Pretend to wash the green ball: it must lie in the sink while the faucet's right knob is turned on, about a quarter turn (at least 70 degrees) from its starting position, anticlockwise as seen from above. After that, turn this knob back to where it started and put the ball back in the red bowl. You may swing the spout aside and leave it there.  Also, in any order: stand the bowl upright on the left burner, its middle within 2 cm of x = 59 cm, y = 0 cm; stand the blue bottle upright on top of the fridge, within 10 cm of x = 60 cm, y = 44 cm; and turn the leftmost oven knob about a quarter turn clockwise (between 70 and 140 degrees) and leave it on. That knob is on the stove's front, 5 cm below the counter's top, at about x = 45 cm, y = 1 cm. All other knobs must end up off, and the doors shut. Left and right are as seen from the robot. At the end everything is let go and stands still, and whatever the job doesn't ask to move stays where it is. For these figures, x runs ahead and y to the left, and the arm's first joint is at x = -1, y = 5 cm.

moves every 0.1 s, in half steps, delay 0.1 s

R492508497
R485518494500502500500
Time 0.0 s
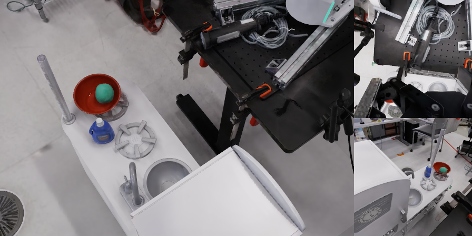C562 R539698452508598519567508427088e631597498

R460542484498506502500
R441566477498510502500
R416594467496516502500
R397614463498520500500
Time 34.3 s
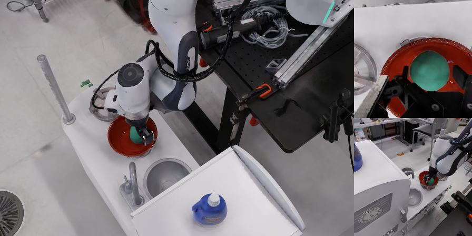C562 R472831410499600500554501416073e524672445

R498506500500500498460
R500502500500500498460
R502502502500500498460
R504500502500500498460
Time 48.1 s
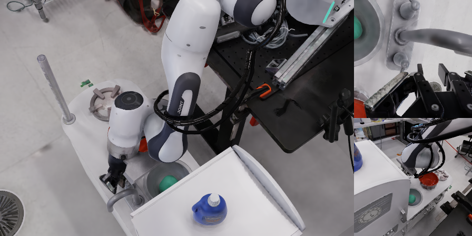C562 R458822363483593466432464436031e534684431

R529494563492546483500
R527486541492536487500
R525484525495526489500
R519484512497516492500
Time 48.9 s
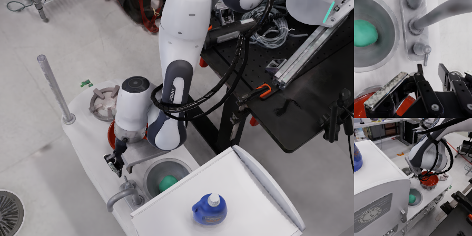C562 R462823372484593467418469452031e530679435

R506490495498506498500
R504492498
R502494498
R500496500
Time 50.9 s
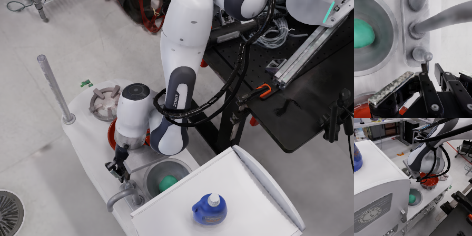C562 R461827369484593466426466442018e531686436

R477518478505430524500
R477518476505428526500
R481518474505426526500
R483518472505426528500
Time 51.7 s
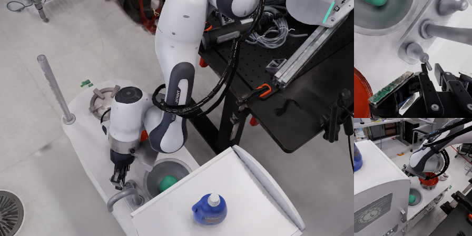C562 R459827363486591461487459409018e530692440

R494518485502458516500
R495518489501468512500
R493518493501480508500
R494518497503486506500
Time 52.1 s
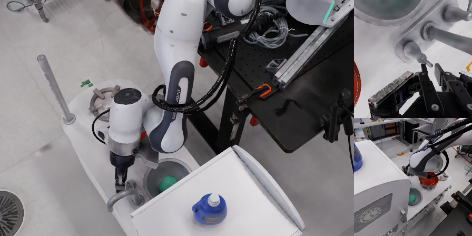C562 R459827361487590459504459409018e530694441

R494518499502490504500
R494518501502492504500
R494518501502492502500
R490514499500494502500
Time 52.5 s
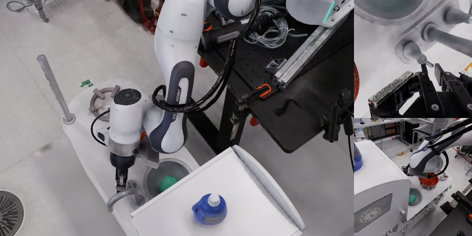C562 R460828361488591459507460409018e530695442

R488510499
R488506501e509512491
R490502501e507504491
R492498501
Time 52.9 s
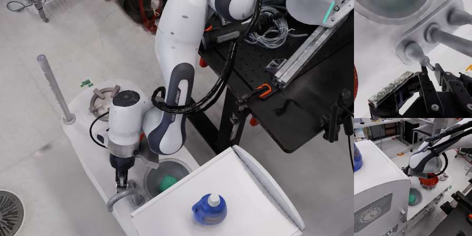C562 R459830360488590459509460409018e532697441

R494494501
R494494501
R496492500
R498494500
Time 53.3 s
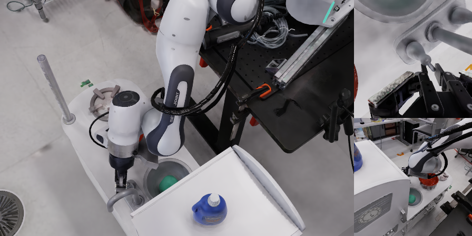C562 R458830361488590459509460409018e532698441

R500494500
R500494500
R500494500
R500494500
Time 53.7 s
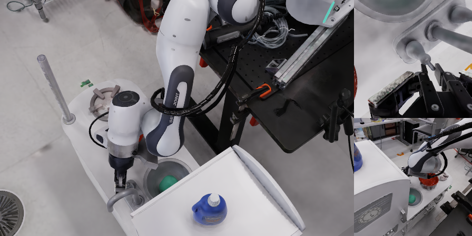C562 R458830360488590459509460409018e532698440

R502496502
R504498502
R504498502
R506500501
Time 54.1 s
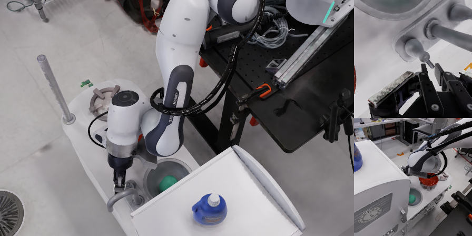C562 R458830360487590459509460409018e532698440

R506500501
R504500502
hold
hold
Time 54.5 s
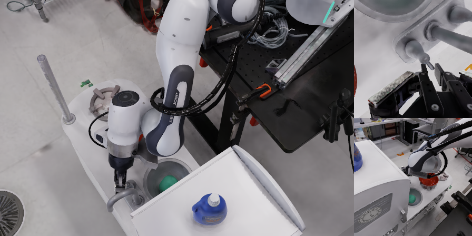C562 R458830360488590459509460409018e532697440

hold
hold
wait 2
R498500504500508498500
R499500506500514496500
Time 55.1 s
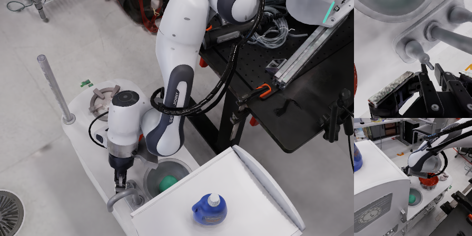C562 R459830360488591459509460409018e532697440

R495500513499532488500
R494498515498546482500
R496500519498560478500
R500500520497568476500
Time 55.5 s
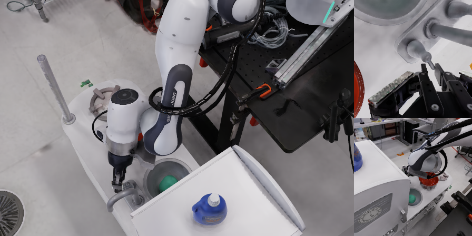C562 R457830363488591460489459410018e532695440

R504500522495572474500
R508500521495574474500
R515500522495574474500
R518500520495574474500
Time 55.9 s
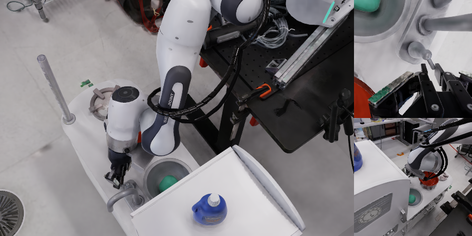C562 R457830366487592462453461421018e532693437

R522500518495574476500
R526500513495572476500
R527500509496564480500
R527500505496556482500
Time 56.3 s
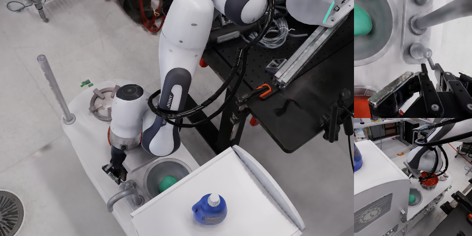C562 R459829369485592465424466444018e533689435

R522500501496542486500
R520502500497532490500
R516502498497520494500
R512502497500514498500
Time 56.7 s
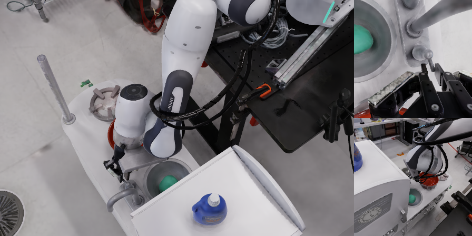C562 R461829370484593466414470459018e533687433

R509502495500508500500
R507502493
R507502493
R507502493
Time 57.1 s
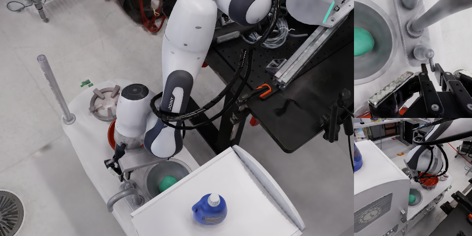C562 R461829370484593466413471460018e533687433

R507502493
R505502493
R504500496
hold
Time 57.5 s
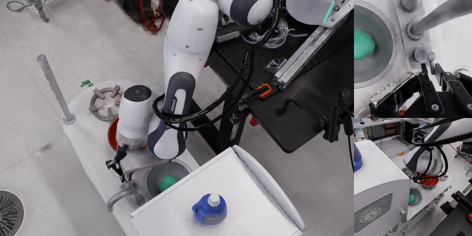C562 R462829369483593467412471462018e534687432

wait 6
R502500502
R506500503
R506500503
R506500503
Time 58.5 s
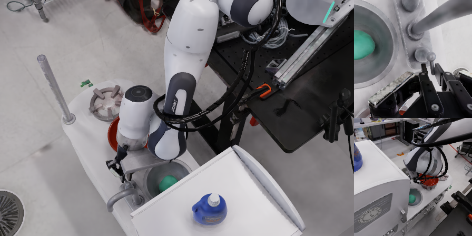C562 R462830370483593467412470462018e534687432

R506500501
R506498499
R506498497498498498513
R506498497498498498513
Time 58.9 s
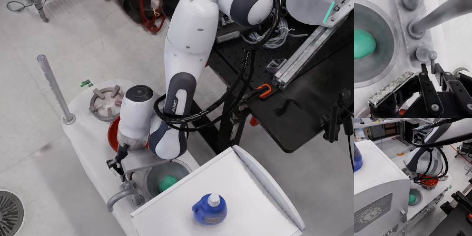C562 R463830370483593467412470462020e534687432

R504498498498498498511
hold
hold
hold
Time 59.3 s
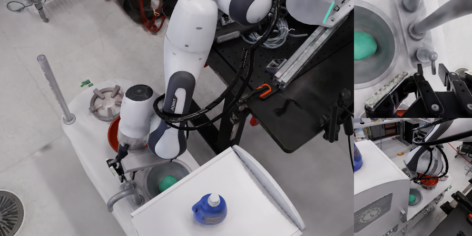C562 R463829370483593466412471463031e533686433

hold
hold
hold
hold
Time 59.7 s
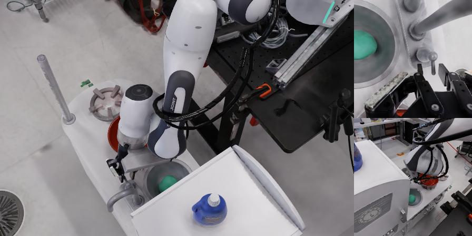C562 R463829370484593466413471462031e533685433

hold
R502488504
R503474508
R514456515
R525442521
R559460521502502500540
R591482520502502500540
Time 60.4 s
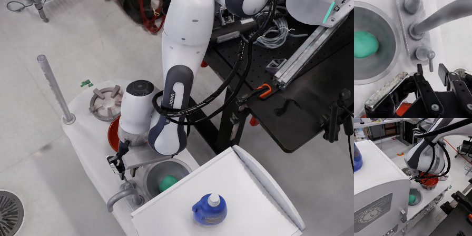C562 R464825371483592465413470462032e531681434

R621508516504500496540
R635526517505498493536
R617534519514490482526
R591536522521484473517
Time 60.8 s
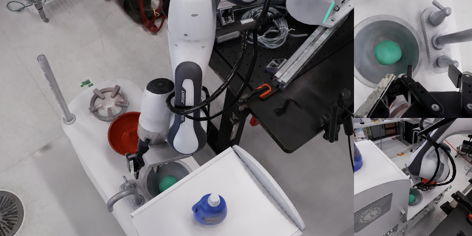C562 R484827372488593466413474459072e531676434

R559530519527482469507
R536522514531482468500
R514510502523490475500
R504508496518494482500
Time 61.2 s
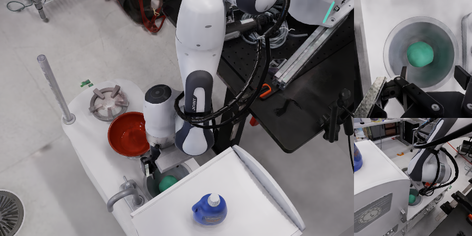C562 R494832376507597479416494446079e535674428

R497508492511500491500
R494510497507504495500
R490510497506506497500
R489508495504506498500
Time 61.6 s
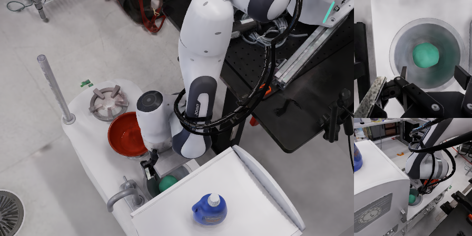C562 R495832376511598482417499444079e538673424

R489508493
R489508491
R491508491
R495510493
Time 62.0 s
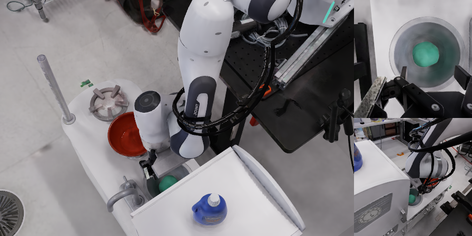C562 R494831376512598483417501445079e538673424

R498512496
R500510500
R498506502
hold
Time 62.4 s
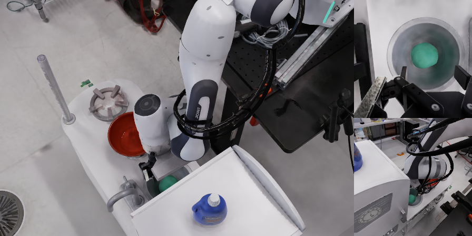C562 R494833375512598484416501446079e539675423

R498496500
R500494498
R500496500
R502496500
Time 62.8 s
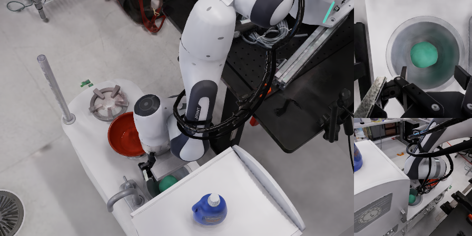C562 R493833375512598484416501446079e539676423

R502496500
R502496500
R502496500
R502496500
R504510498
R506526495
R511564489
R516600480
R513618476498500502494
R511624475500500504494
R505604477
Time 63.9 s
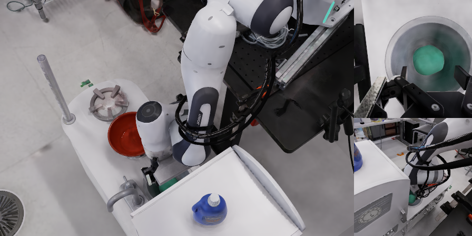C562 R496843374513598483416502446076e540685423

R498582478
R490552483
R486532487
R487518491
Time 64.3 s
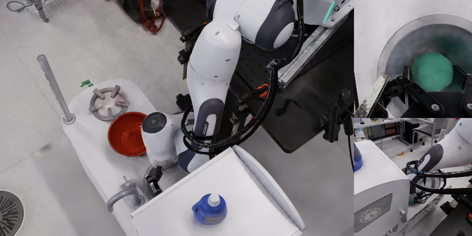C562 R497853372512598482416501447073e544697424

R491512495
R494510499
R496512500
R498512502502498502460
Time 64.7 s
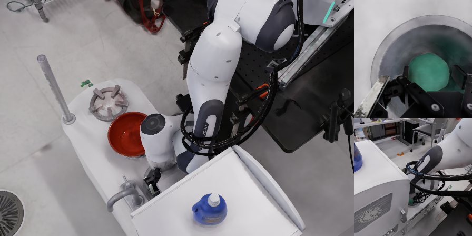C562 R496853371512598482416501446073e545699424

R500510502502498502460
R500506502500498500460
R500502500500500500460
R500500502500500500460
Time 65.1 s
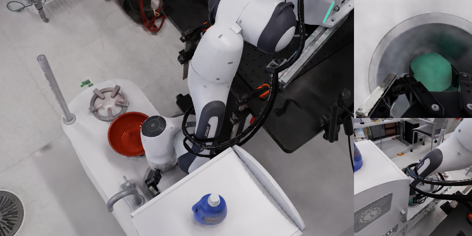C562 R496855371511598483416500445057e546701424

R500500502500500500460
R500500502500500500460
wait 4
R498488504
R496476504
R493444511
R488410517
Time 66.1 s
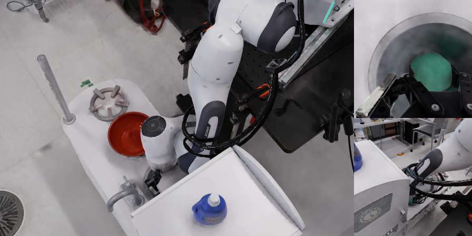C562 R496855371511598483416500446057e545699424

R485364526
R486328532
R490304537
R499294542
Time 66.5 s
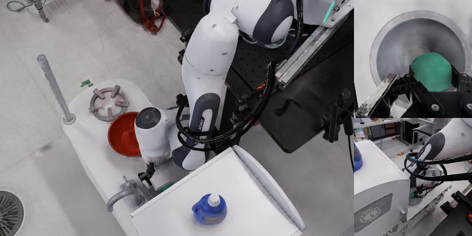C562 R489839373509598484415499447057e541684423

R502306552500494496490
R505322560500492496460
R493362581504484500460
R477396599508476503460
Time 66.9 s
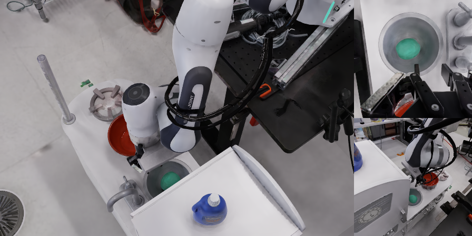C562 R483816378508598484416498446034e537664425

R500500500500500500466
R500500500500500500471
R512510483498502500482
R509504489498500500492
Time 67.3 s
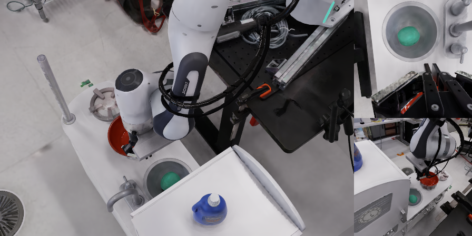C562 R481814382508599486417499444000e537658426

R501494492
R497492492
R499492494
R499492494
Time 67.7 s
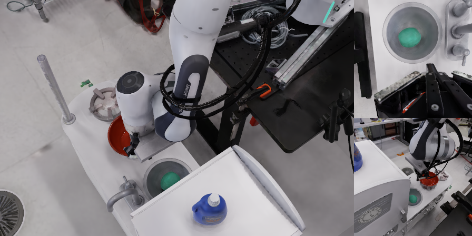C562 R481814382508599486417499444000e537659426

R502494496
R502494496
R504496496498494500540
R507498493498488502540
R513504492498470502540
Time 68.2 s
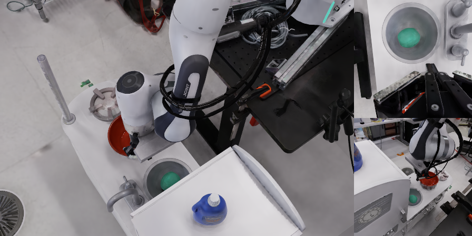C562 R481814381508599486418498443012e537659426

R519508490500454504540
R525516491500436504540
R531524490503422506540
R535530490503414506531
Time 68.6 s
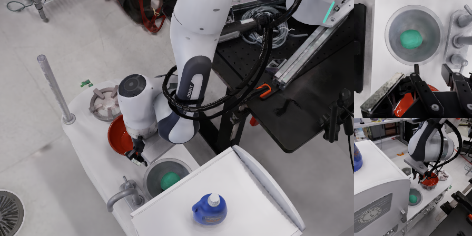C562 R483814380509599487430496428046e537659426

R535534490503410506521
R533536488503408506512
R531536486503406506500
R529536487503406506500
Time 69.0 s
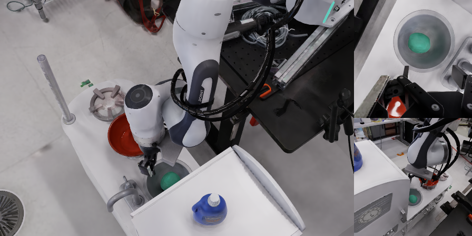C562 R489818378510599492466496406072e537661425

R529536487503406506500
R525540489503406506500
R519542490503406506500
R513546492503406506500
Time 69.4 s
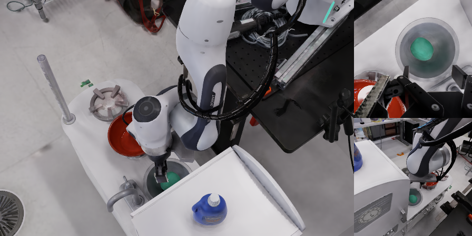C562 R494822376509600497515496401072e538665424

R509550493503406506500
R506552495503406506500
R506554495503406506500
R503552494502412504500
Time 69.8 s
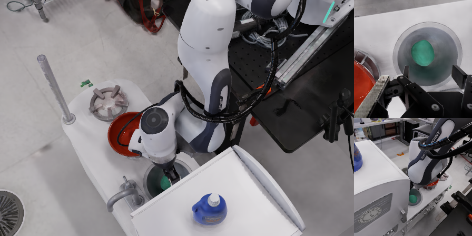C562 R496828375507600502556498417072e538671423

R503550494502416504500
R501542492500428504500
R499536494500438504500
R497528494500454504500
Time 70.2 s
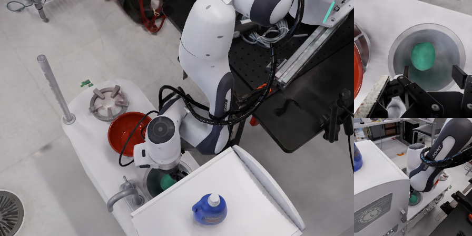C562 R497834375504600504581499441072e539676423

R495522494500464504500
R496516496500476502500
R496512496500482502500
R498508496500486502500
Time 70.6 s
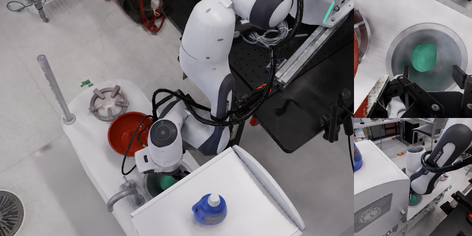C562 R497836374503600505587500450072e539678423

R498508496500488502500
R498508498500490502500
R500508498500492500500
R500506498
